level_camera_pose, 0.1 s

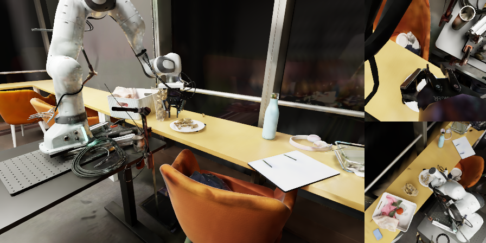R -53 342 1040, -2 95 -32, -99 4 16, 43. Camera 466, 0 34 94, 100 1 0
R487586510498595468401504516043

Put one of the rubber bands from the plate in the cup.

R504591521500599487400501509036
